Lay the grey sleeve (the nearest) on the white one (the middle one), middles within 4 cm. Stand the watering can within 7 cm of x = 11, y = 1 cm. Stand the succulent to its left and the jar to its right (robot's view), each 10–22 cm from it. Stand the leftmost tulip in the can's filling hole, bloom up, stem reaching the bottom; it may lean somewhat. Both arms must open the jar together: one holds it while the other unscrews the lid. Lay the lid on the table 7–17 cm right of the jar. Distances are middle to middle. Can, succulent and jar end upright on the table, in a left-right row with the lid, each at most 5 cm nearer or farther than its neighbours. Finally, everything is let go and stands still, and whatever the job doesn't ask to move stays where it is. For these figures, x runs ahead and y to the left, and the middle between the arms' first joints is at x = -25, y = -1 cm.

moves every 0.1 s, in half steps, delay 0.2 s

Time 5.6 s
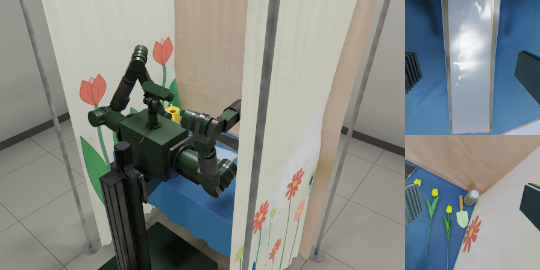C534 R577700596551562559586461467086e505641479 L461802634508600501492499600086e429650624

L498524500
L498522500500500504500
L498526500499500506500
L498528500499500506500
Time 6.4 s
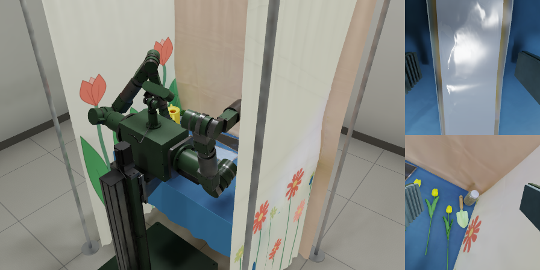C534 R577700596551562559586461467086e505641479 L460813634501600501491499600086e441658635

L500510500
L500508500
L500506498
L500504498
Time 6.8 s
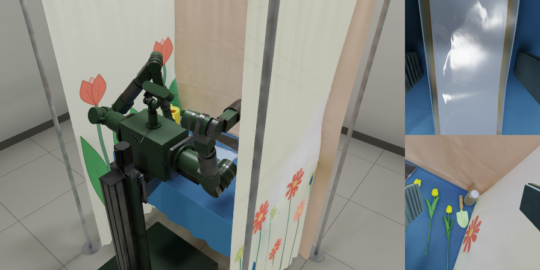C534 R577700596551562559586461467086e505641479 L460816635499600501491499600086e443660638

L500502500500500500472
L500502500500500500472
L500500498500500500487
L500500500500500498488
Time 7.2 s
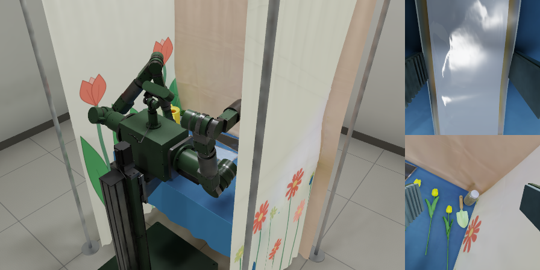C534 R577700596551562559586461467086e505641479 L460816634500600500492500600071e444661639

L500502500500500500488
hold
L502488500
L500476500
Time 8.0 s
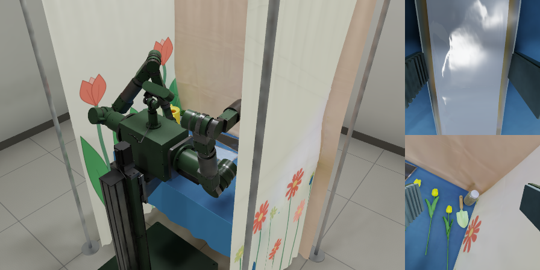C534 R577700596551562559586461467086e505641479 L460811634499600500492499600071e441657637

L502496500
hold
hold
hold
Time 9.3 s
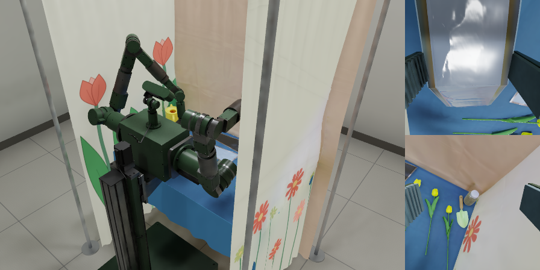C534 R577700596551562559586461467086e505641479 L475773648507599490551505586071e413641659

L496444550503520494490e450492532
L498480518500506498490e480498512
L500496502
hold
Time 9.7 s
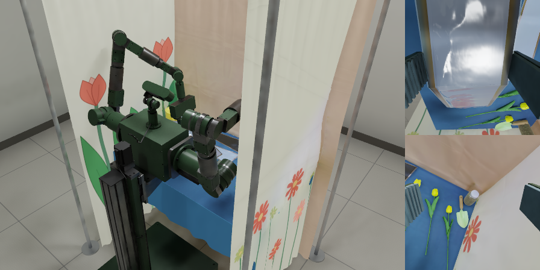C534 R577700596551562559586461467086e505641479 L476759660511599491565500576071e400638667

hold
hold
hold
hold
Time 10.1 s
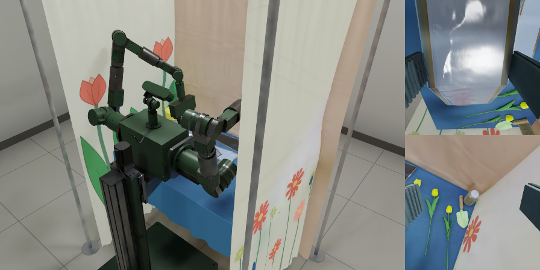C534 R577700596551562559586461467086e505641479 L475759660511599491565500576071e400638667

hold
L507504505e508502503
L528512522494500497490e522512519
L551526545487500492490e539526541
L564542566485500490490e553540557
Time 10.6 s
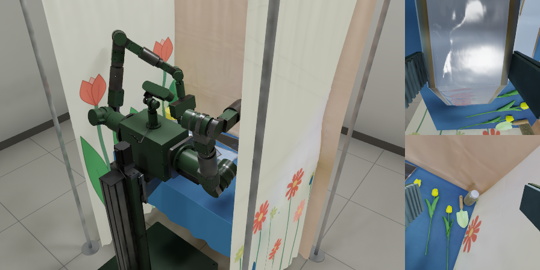C534 R577700596551562559586461467086e505641479 L477760662511599489566501576071e402640670

L568558587485498490490e562550566
L564570603489498491490e564560568
L551578607493498491490e559562564
L536578601497498492490e550560555
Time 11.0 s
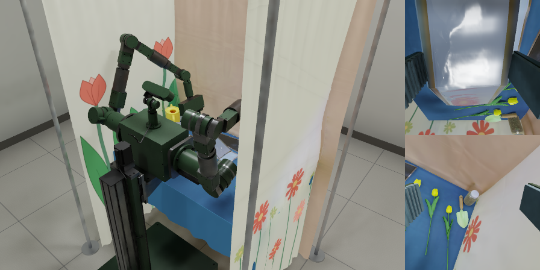C534 R577700596551562559586461467086e505641479 L492771680519596480566503575071e413649681

L522566583499498494490e537550541
L512540548e521530525
L504518517e509512509
L500504502
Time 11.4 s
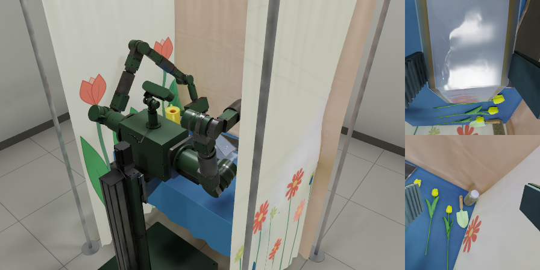C534 R577700596551562559586461467086e505641479 L497785698524595478565501576071e421658690

hold
hold
hold
hold
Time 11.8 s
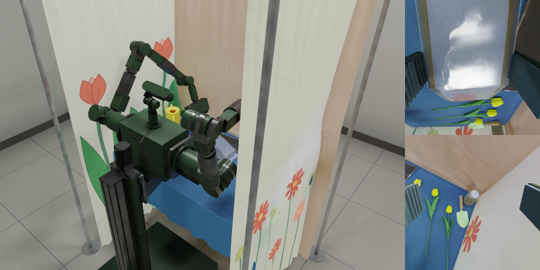C534 R577700596551562559586461467086e505641479 L498785698524595478565501576071e422660691

hold
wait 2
L500512500504500502490
L500524502505500505490
L500528500505500507490
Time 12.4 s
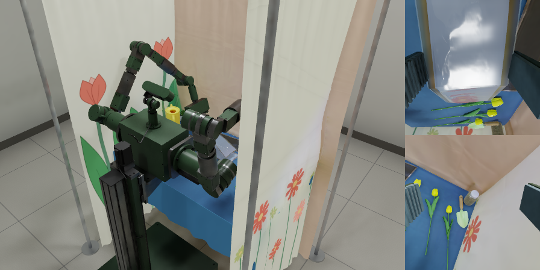C534 R577700596551562559586461467086e505641479 L498786698523595479566501575071e424660691

L500530500507500507490
L498530500507500507490
L498528500505500507490
L500522500503500506490
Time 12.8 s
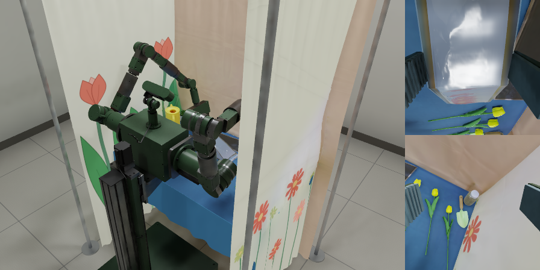C534 R577700596551562559586461467086e505641479 L498791698519597484565500576071e429662687

L500522500505500507490
L498526500505500507490
L498528500505500507490
L500530500507500507490
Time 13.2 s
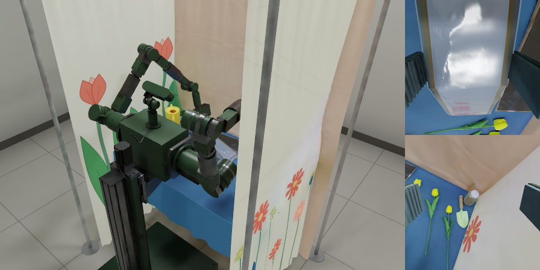C534 R577700596551562559586461467086e505641479 L498796698514598487565500576071e434664684

L500530500505500507490
L498530500505500507490
L498522500505500505490
L500522500505500505490
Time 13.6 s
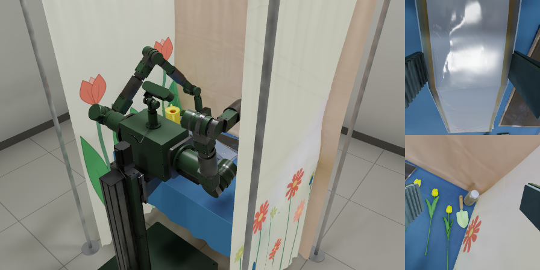C534 R577700596551562559586461467086e505641479 L497803699509599492565500576071e440668680

L500526500505500507490
L498528498505500509490
L498528500505500507490
L498530500505502507490e516522500
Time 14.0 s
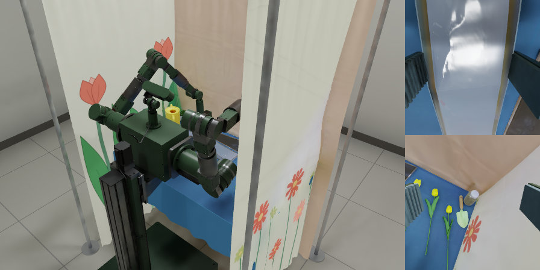C534 R577700596551562559586461467086e505641479 L498807699505600496565500576071e445671677

L498530500505502507490e516524502
L498522500505500505490
L500510498504500502516
L500504500500500502516
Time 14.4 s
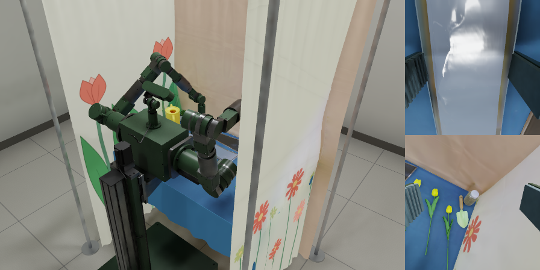C534 R577700596551562559586461467086e505641479 L497813699500600500565500576071e449675676

L500500502500500500506e497502510
hold
hold
hold
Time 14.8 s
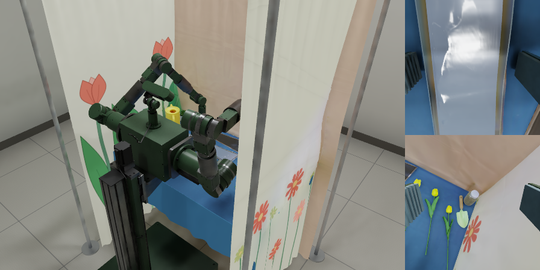C534 R577700596551562559586461467086e505641479 L497813699500600501565499576086e449676675

L500488498
L499476496
L497476496
L498472498
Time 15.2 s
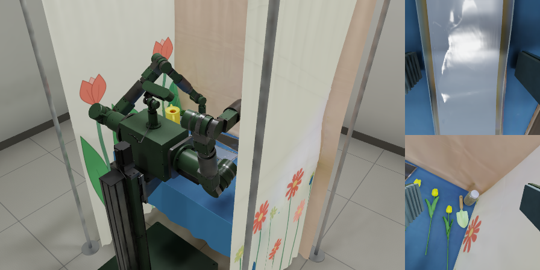C534 R577700596551562559586461467086e505641479 L497812698500600501566500575086e449675675

L496472498e480482512
L498472498e478482515
L498472498
L498472498
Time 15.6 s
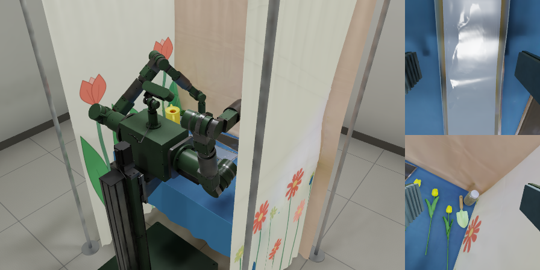C534 R577700596551562559586461467086e505641479 L496806698500600500565500576086e446671675

L496472498
L496472498
L498472498
L498472498e481484508
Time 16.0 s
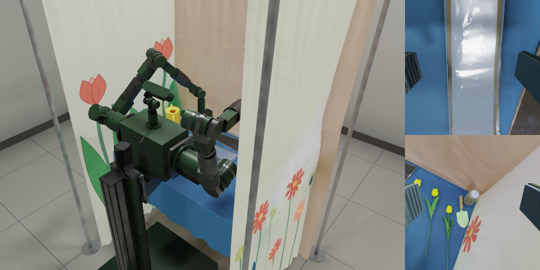C534 R577700596551562559586461467086e505641479 L496800697500600500565500576086e442667674

L496472498e480484512
L498472498
L498472498
L498472498
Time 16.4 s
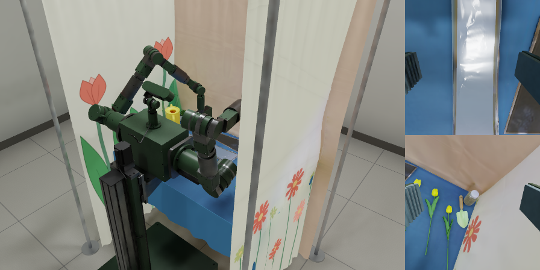C534 R577700596551562559586461467086e505641479 L495794696500600500565500576086e439664674

L498484500
hold
hold
hold
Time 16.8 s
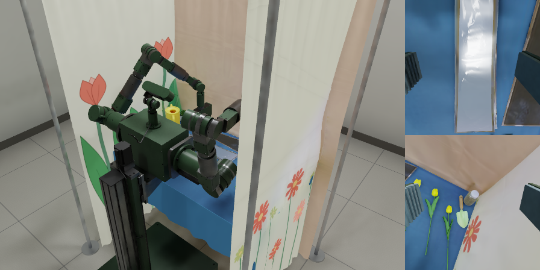C534 R577700596551562559586461467086e505641479 L495791696500600501565500576086e437661673

hold
R504502502500502502500e503498506
R513506510501506506500e512490520
R526512519501512512500e524480537
R539520527502518516500e537474557
R552530535502524520500e547470574
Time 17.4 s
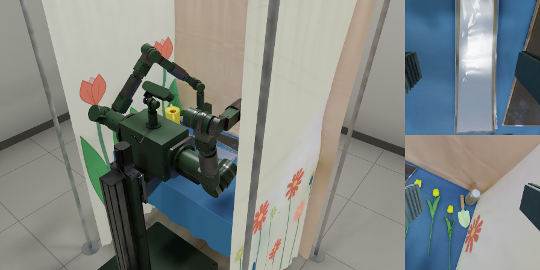C534 R580701598550565557586466462086e508638484 L495791696500600501565500576086e437661673

R562542540501528524500e561470592
R569552545501532526500e570474605
R577566548499536526500e576480616
R580580552499540526500e583492627
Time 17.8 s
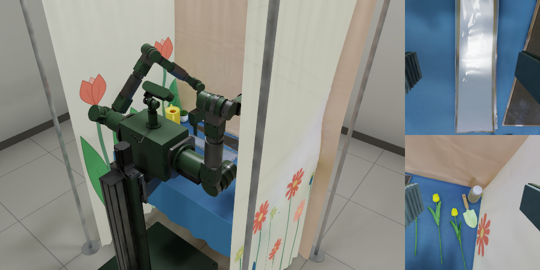C534 R593708607549572548581483443086e520633502 L495791696500600501565500576086e437661673

R578594550499542526500e587504632
R577608548497542524500e588518634
R575618546497542522500e588532634
R570622541498542518500e583546627
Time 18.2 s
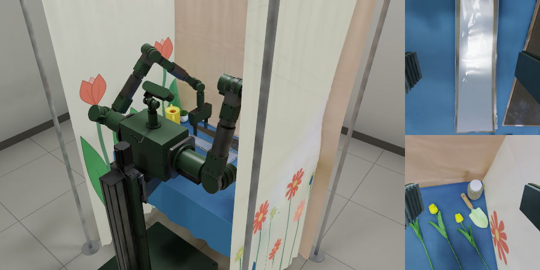C534 R610727618548582533560497420086e537634528 L495791696500600501565500576086e437661673

R560630534496540516500e578556620
R551628528496536514500e571564612
R544626522497534512500e564568601
R534616516495530509500e554568585
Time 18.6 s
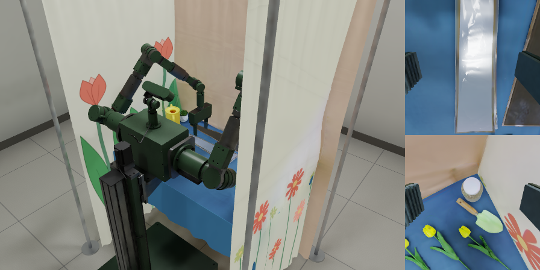C534 R624753626545588518533502406086e554644553 L495791696500600501565500576086e437661673

R527604511495526507500e545566572
R519586506498522504500e534554555
R512564503498516502500e523540539
R506536503498508502500e511524522
